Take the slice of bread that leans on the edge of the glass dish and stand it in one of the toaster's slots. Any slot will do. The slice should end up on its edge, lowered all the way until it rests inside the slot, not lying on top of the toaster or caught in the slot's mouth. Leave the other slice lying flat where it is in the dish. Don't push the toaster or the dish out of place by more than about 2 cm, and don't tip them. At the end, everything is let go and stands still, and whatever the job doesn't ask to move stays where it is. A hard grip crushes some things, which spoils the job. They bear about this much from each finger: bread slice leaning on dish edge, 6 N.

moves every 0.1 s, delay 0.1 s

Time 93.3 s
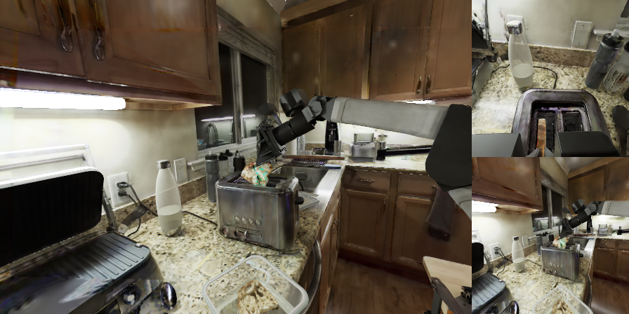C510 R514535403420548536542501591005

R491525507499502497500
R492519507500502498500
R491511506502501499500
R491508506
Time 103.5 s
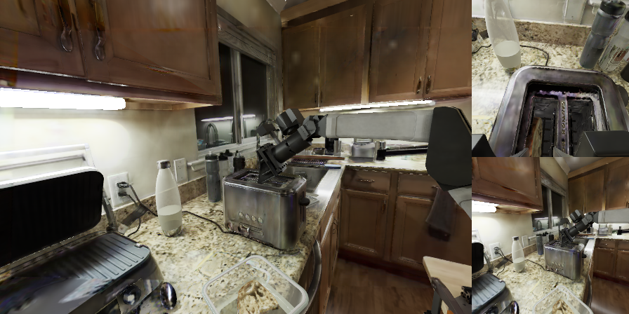C510 R518549406427556540547498588031

R490490478497492502528
R490490478497492502528
R490491478497492502528
R491490478497492502528
R491491478497492502528
R491490478497492502528
R490491478497492502528
R490490478497492502528
R491491478497492502528
R491490479497492502528
R491491479497492502528
R500500500500500500528
R500500500500500500528
R499500499500500500528
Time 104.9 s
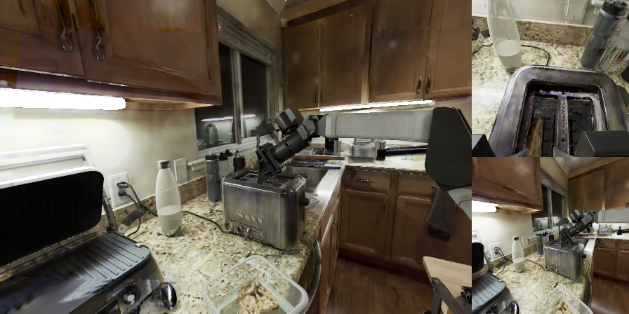C510 R517549406427556540547497588031

R499500498500499500528
R499500498499499501527
R498500497499499501527
R494498491499497501527
R491497487499496501527
R490497484499495501527
R487496482499494501527
R486496479499494501527
R485495477499493501527
R484495475499493501527
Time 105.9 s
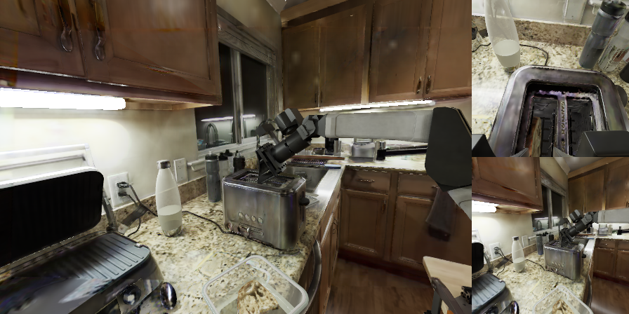C510 R517549406428556541547497588031

R482495473499492501527
R481494471499491501527
R481494471499491501527
R482494472498491501527
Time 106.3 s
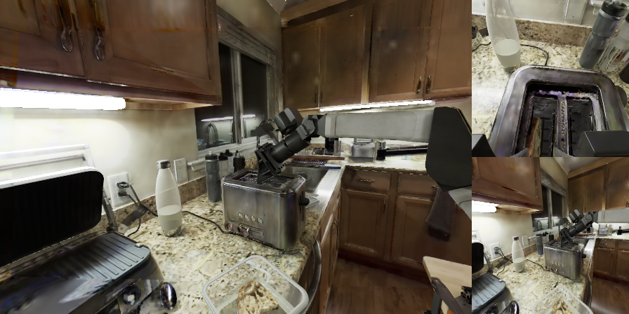C510 R517549406428556541547495588031

R482494472498491502527
R483495473498492502527
R483495474497492502527
R483495474497492502527
R483495474497492502527
R483495474497492502527
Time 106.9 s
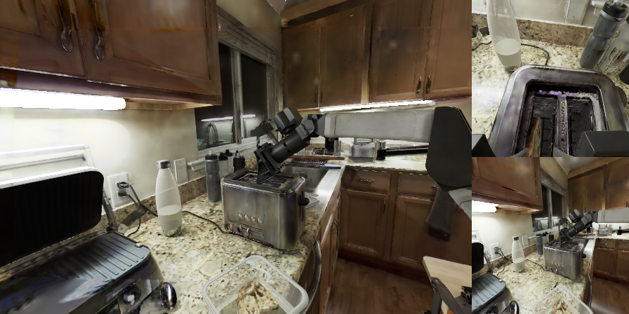C510 R517549405429557541546494588031

R484495475497492503527
R485495476496492503527
R485495476496492503527
R485495476496492503527
R485495476496492503527
R486495477496492503527
R486495477496492503527
R486495477496493503527
R486495477496493503527
R486496478496493503527
R487496478496493503527
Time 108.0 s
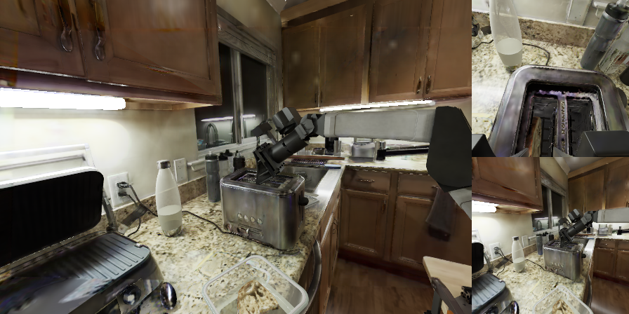C510 R516549404429557541546493589031

R487496479496493503527
R487496479496493503527
R487496479496493503527
R487496479496493504527
R487496479496493504527
R487496479496493504527
R487496479496493504527
R488496479496493503527
R488496479496493504527
R488496479496493504527
R500500500500500500527
R500500500500500500527
R499500499500500500527
R499500499500500500527
R498500498499497500527
R496500497499494500527
R494500497499492500527
R492501497498489500527
R491501498498488500527
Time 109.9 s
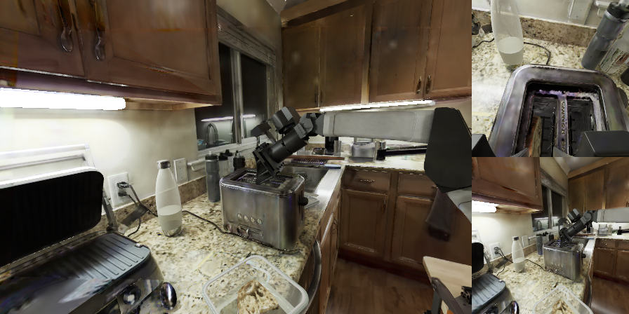C510 R516549404429559540545493589031

R490502499497488501527
R489503502497489501527
R489503504496490502527
R489503506497492502527
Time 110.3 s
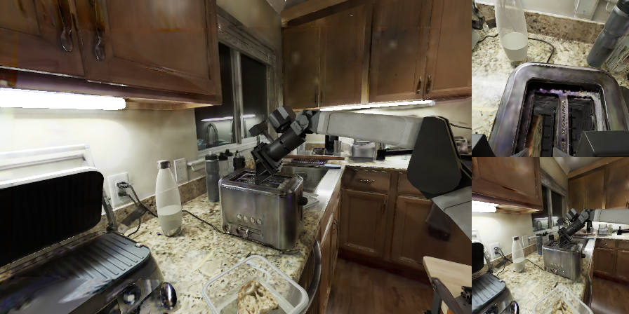C510 R515549404430563534541495591031

R488504507497493503527
R487504508498494503527
R487505508499495505527
R487505508500495506527
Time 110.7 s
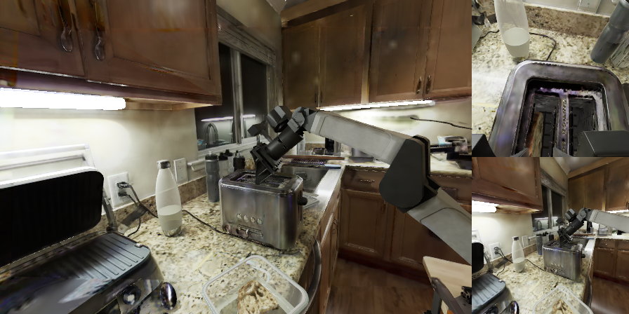C510 R515549405431565531540498592031

R487504508501495506527
R486504508501496506527
R486504507501496506527
R486504507501496506527
R486504508501496506527
R486504508501496506527
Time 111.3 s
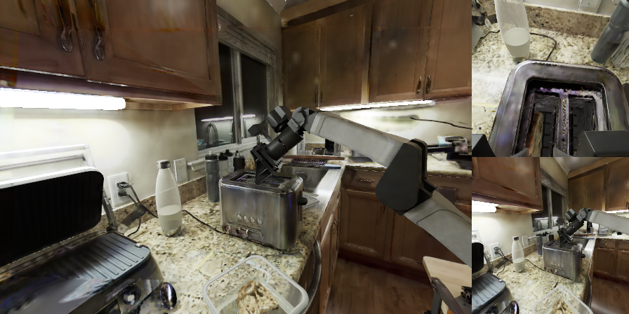C510 R515549405431565531539498592031

R487504507501496505527
R487504507501496505527
R487504507501497505527
R488504507501498505527
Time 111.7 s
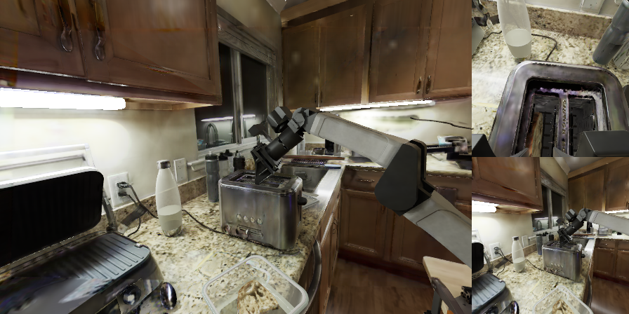C510 R514550405429564529536499593031

R491502507501499504527
R494500505501500503528
R494500505501500503527
R494500505501500503527
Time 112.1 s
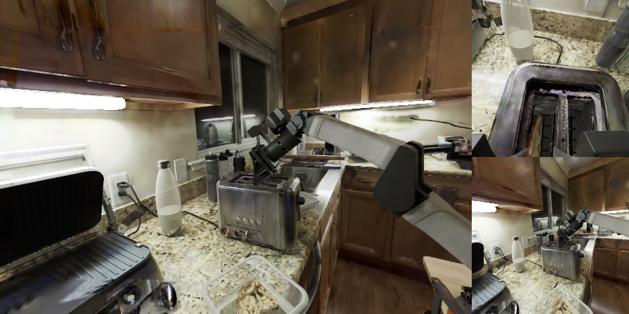C510 R514550405428563528536499593031

R494500505501500503527
R494500505501500503527
R494500505501500503527
R494500505501500503527
R494501505501500503527
R494501505501500503528
R494501506501500503527
R494501505501500503481
R494501505501500503481
R495500506501500503485
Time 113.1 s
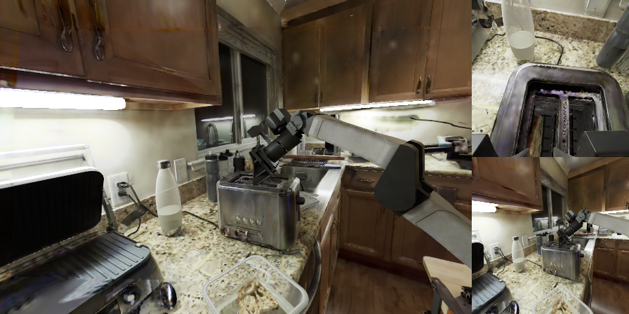C510 R510551404425561525532500595008

R507496510501505500505
R510496507500505499500
R510496505500505499500
R509496505500505499500
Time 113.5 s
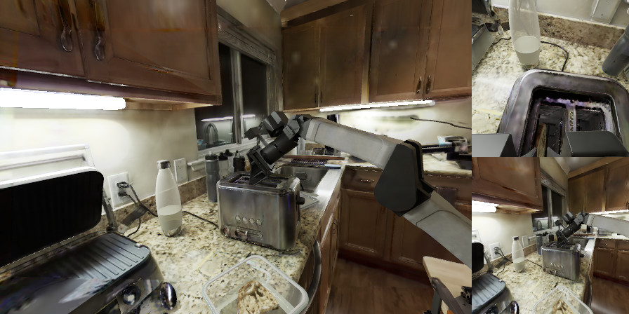C510 R509551405425560526532500595012

R509496505500505499500
R509496505500504499500
R509497505501503499500
R508496505
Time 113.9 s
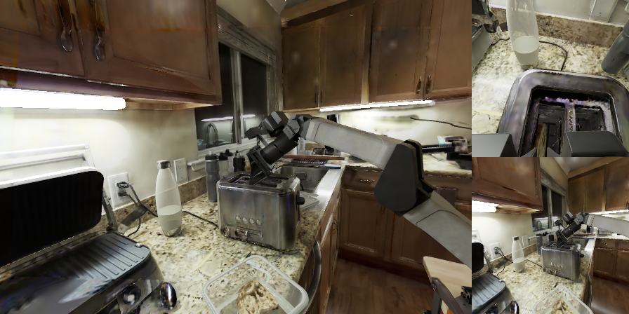C510 R509552405425561526533501594012

R508497504
R506498504
R504500504
R502500506
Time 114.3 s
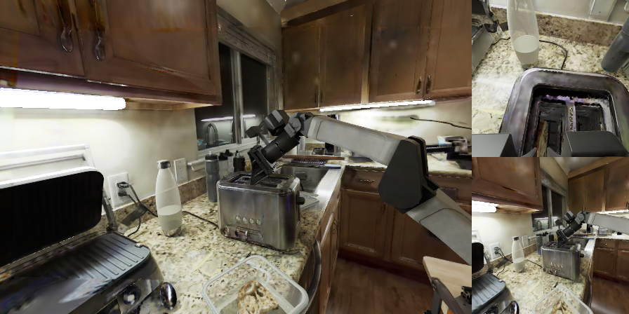C510 R511550404425561526534501594012

R502501506
R501501505
R501501504
R500500504
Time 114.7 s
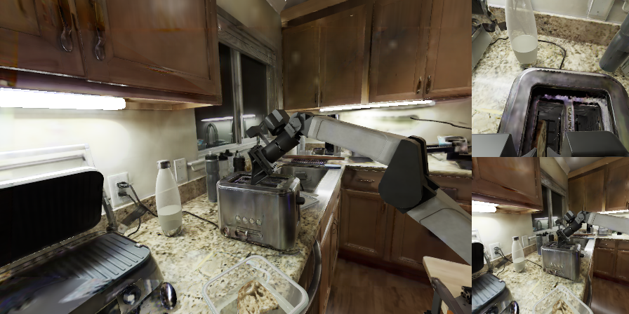C510 R511550405426561527535500594012

R500501503
R500501502
hold
hold
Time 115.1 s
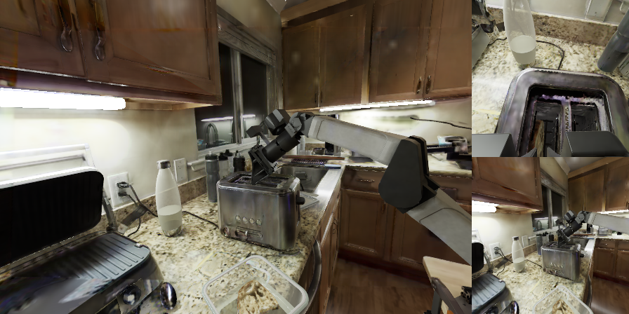C510 R511550406426561528535499594012

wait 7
R501495499500500503500
R503487498502500506500
R511470494504500510500
R515443492508500516500
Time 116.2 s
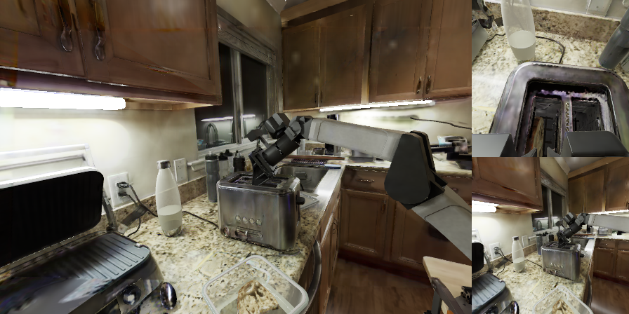C510 R513554405427562528536501593012

R521426488510499519500
R525421484510499519500
R517442486506498514500
R506468489502498509500
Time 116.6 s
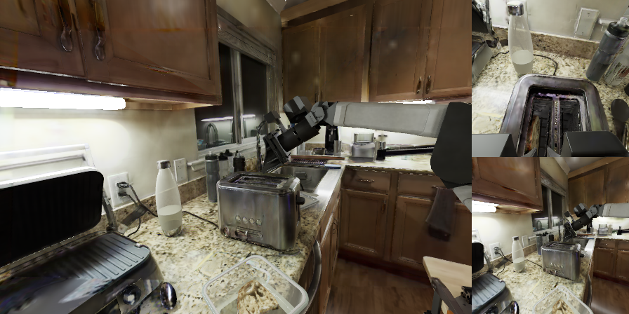C510 R522533403419547535537495593012

R496492492498497505500
R495507492495497502500
R496508492494498501500
R496506493495498501500
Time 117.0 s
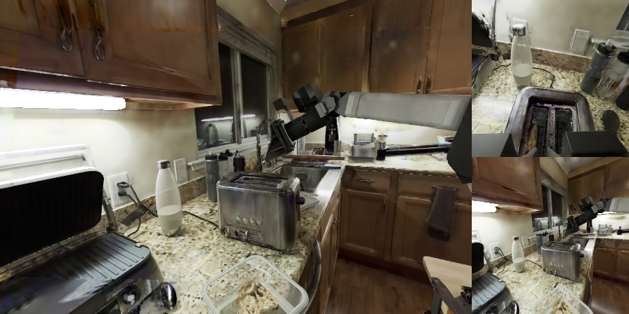C510 R522530402417544535536494593012

R497503494496499501500
R497503495497499500500
R498504496
R499503498
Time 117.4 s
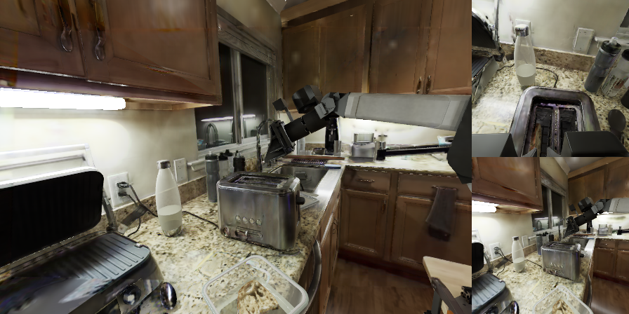C510 R522530401416543533536497593012

R500504499
R500503499
R501503499
R501503500
R501503500
R501503500
R501503500
R501503500
R501503500
hold
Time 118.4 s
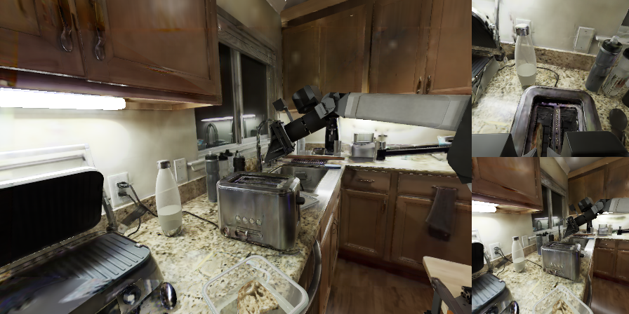C510 R522531401416544533536498593012

hold
hold
R500501501500500500540
R500501501500500500540
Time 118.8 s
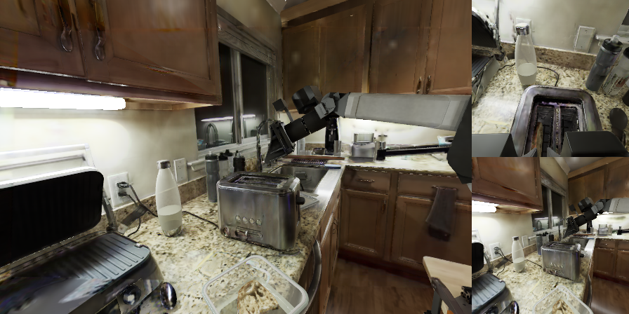C510 R522531401416544533536498593025

R500501501500500500534
R499501500500500500513
hold
hold
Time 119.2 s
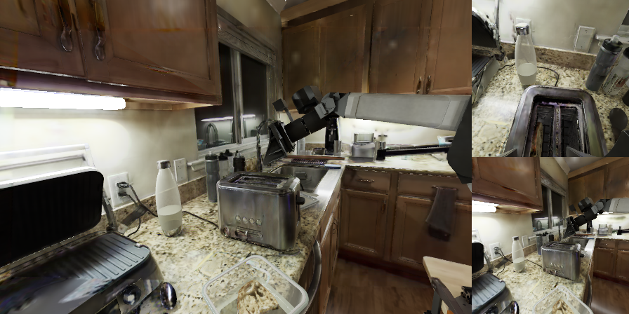C510 R522531401416544533536498593059

hold
hold
hold
hold
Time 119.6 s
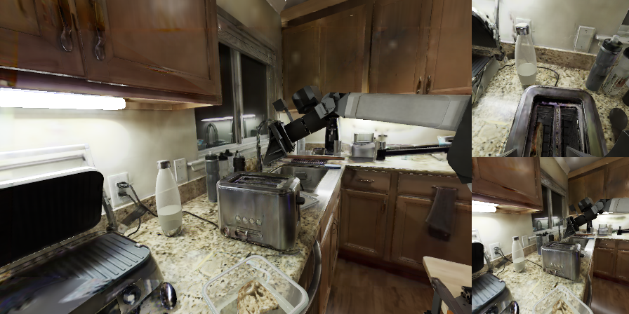C510 R522531401416544533536498593059

hold
hold
hold
hold
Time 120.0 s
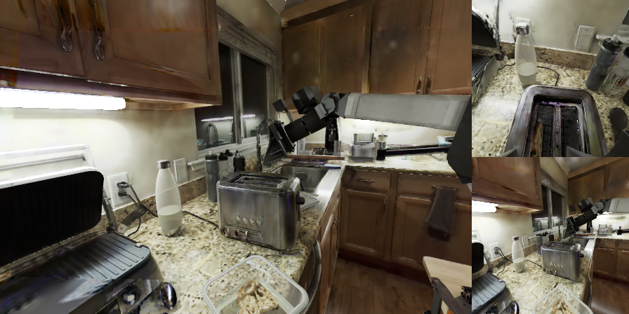C510 R522531401417544533536498593059

hold
hold
hold
hold
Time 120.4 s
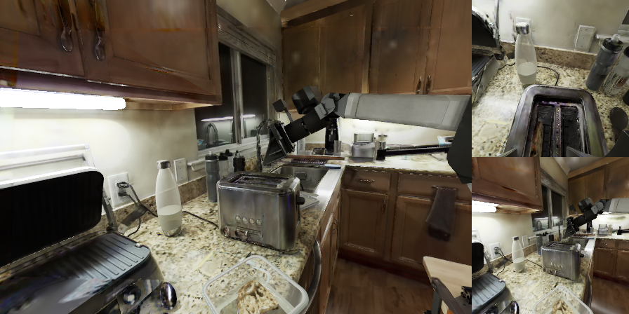C510 R522531401417544533536498593059

done
